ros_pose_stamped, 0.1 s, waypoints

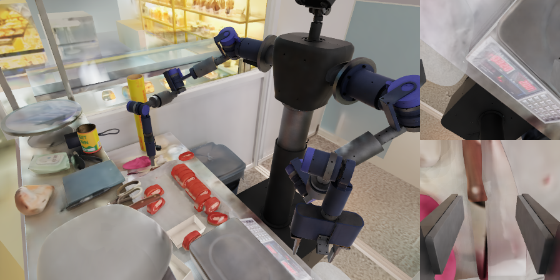R 555 -414 65, 3 7 -100, 29 95 7, 37. L 417 476 265, 3 0 -100, 68 -74 2, 90. Camera 897 658 948, -46 -68 -56, -83 56 0
right_pose: {position: {x: 0.5552, y: -0.4138, z: 0.0651}, orientation: {x: 0.148, y: 0.988, z: 0.036, w: 0.010}}
right_gripper: {position: 0.0370}
left_pose: {position: {x: 0.4169, y: 0.4757, z: 0.2650}, orientation: {x: 0.931, y: 0.364, z: 0.012, w: 0.006}}
left_gripper: {position: 0.0896}

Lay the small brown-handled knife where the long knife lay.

right_pose: {position: {x: 0.5507, y: -0.4204, z: 0.0631}, orientation: {x: 0.147, y: 0.988, z: 0.036, w: 0.009}}
right_gripper: {position: 0.0365}
left_pose: {position: {x: 0.4174, y: 0.4754, z: 0.2656}, orientation: {x: 0.932, y: 0.363, z: 0.013, w: 0.005}}
